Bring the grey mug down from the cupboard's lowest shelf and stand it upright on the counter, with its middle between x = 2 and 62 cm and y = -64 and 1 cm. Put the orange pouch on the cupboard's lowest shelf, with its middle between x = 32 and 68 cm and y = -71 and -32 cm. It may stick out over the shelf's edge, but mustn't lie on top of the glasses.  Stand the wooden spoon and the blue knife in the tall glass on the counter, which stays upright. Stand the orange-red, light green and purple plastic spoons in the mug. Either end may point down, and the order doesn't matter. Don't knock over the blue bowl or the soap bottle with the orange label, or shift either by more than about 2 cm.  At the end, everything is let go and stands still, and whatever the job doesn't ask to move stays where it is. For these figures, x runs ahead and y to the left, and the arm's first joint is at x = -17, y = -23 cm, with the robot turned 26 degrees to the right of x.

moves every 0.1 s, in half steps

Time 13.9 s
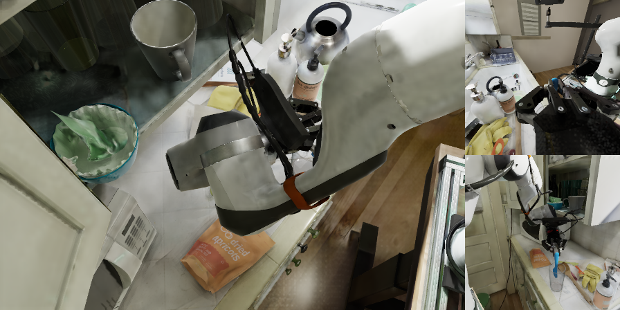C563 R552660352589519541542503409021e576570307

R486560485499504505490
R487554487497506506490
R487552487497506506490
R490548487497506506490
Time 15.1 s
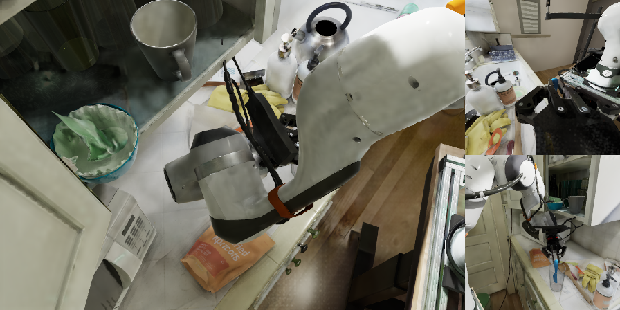C563 R549671351589519541541504409021e570576309

R497518488496504505490
R498518489496504505490
R499514491498504504490
R500510496
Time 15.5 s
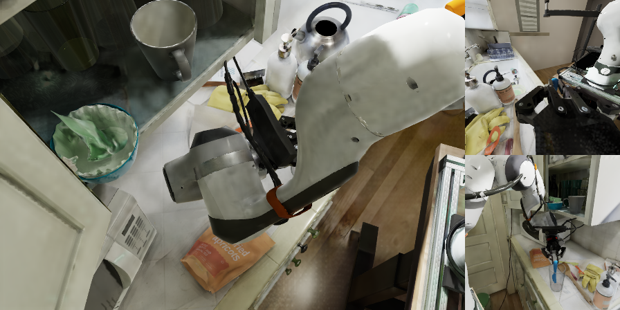C563 R549672350589521540540503408021e570577309

R501506497
hold
hold
hold
hold
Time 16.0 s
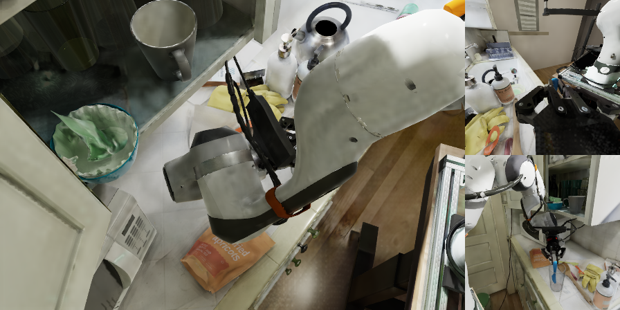C563 R549673350590521539539503408021e570577309

R500500500500500500521
R500500500500500500521
R500500500500500500521
R500500500500500500514
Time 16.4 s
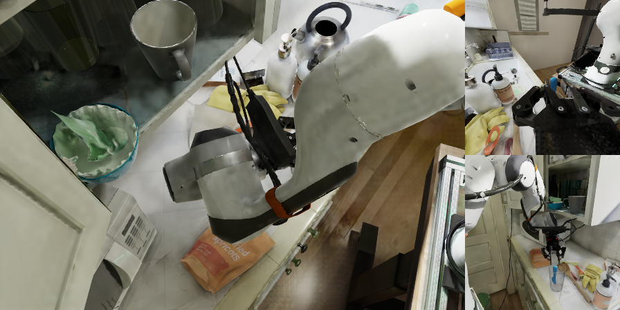C563 R549673350590521539539503408039e570577309

R500500500500500500506
hold
hold
hold
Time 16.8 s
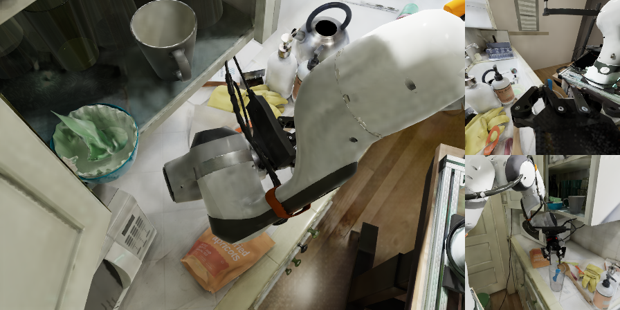C563 R549673350590521539539503408042e570577309

hold
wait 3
R475474482504498507500
R452448466508498514500
R463432457514498527500
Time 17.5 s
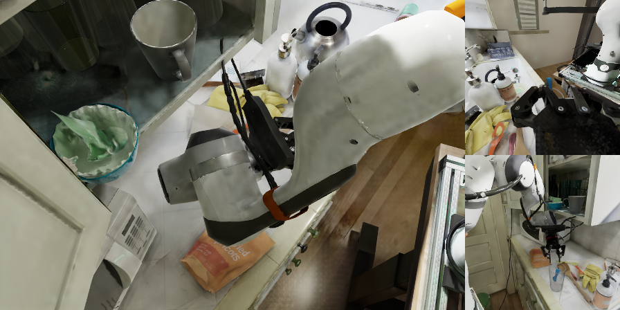C563 R545672348588524540540507408042e571576308

R486418453519498535500
R516416460523500542500
R537422471523500547500
R543428482522502550500
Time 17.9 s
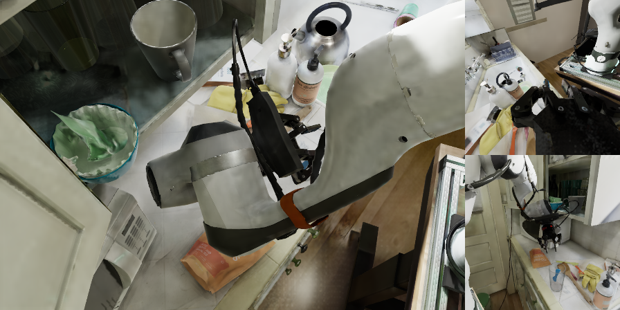C563 R542661342583537542535525410042e579567303

R542432489522504552500
R528430493520508553500
R517428497517510553500
R501426502514514552500
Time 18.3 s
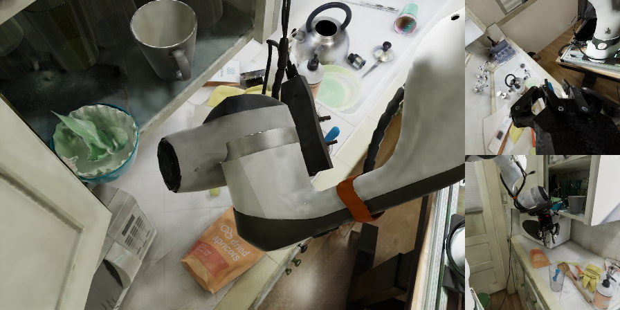C563 R542651340573553543522541412042e594557299

R490426506514516552500
R480426509512520551500
R474426511512520551500
R465424511511522549500
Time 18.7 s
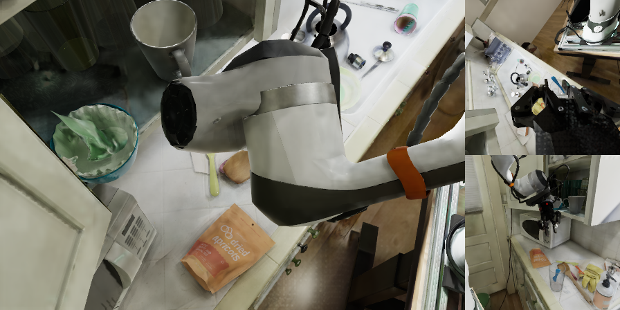C563 R537640341561568541502550414042e605552296

R458420511511522549500
R452420512509522550500
R447420513508522549500
R445420516508522549500
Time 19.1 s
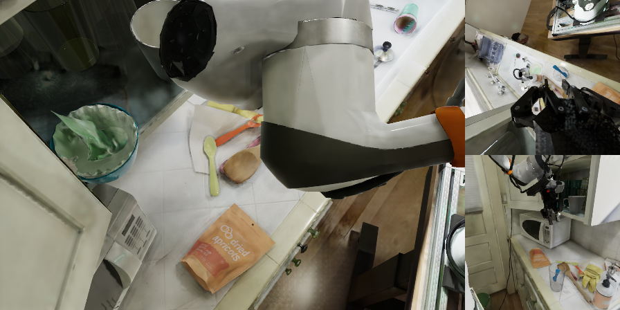C563 R529628342546580538478552417042e612551295

R443418517508522549500
R440420517508524549500
R438420518507524547500
R437420519507524547500
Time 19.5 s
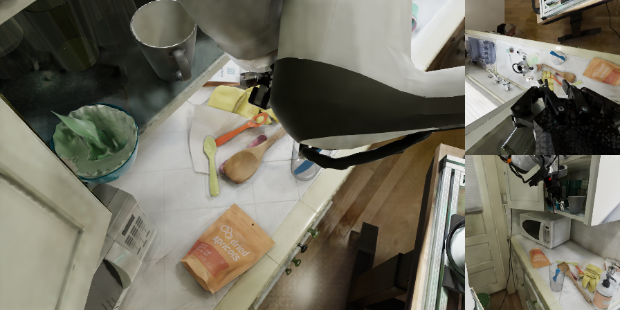C563 R518616344529588537456546423042e615550295

R436422522507522547500
R434424523507524547500
R434426523504524546500
R435430524504524546500
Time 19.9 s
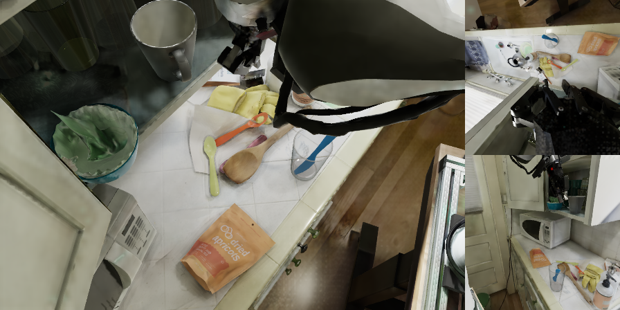C563 R507604347511592537436535431042e617550295

R435434527504524546500
R438444529504524546500
R442454527504524546500
R447468529504524546500
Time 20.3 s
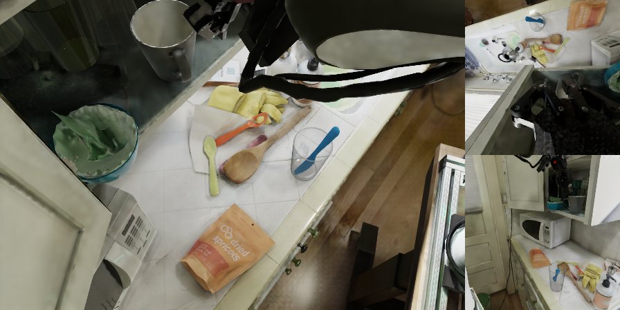C563 R496596351492592538421517442042e617549295

R455478526505522544500
R474490520504516530500
R485502518502514527500
R489508516502514527500
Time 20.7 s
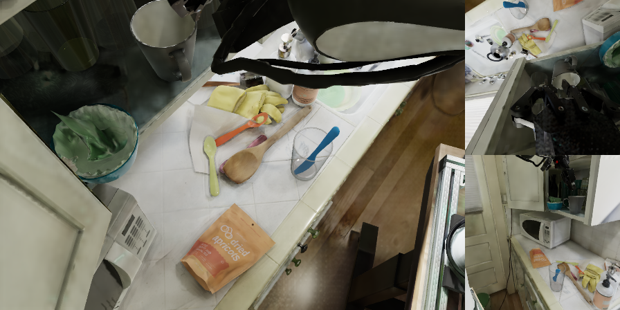C563 R489592354478589541413502450042e618549295

R491510517504514526500
R502512511503508517500
R506514510504506514500
R506514510504506514500
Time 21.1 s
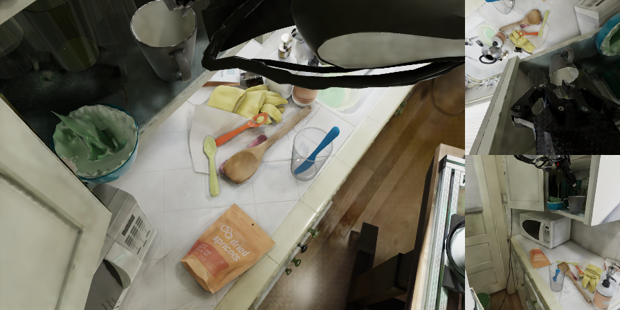C563 R485593356471586542411491456042e619549295

R506514510505508516500
R505516513505508516500
R505516513506508515500
R512514512508504509500
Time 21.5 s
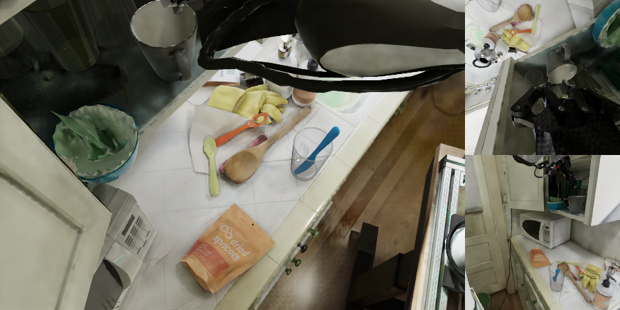C563 R483594357465584542410482461042e620549294

R515510510508502505500
R518508508509500499500
R519504505508500498500
R519504505510498497500
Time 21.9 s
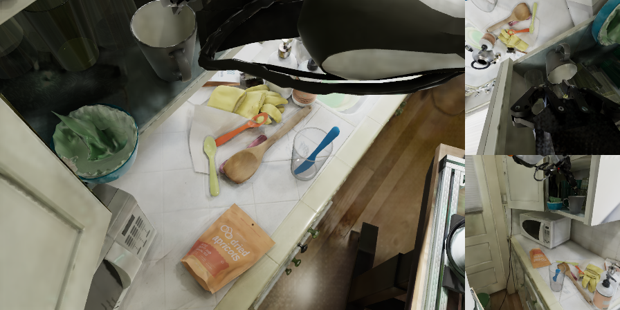C563 R483595358464583543410480462042e621549294

R517506506510498497500
R516506504508498498500
R510504501
R506502499
